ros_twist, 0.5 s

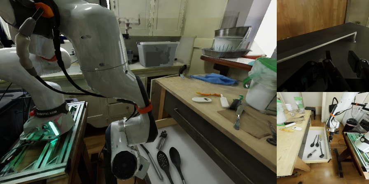R 342 -148 -261, 14 61 -78, -6 79 60, 36. Camera 278 -541 317, 24 86 -44, 97 -25 2

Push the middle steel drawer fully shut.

twist: {linear: {x: 0.000, y: -0.001, z: 0.000}, angular: {x: 0.00, y: -0.01, z: -0.01}}
gripper: {position: 0.036}
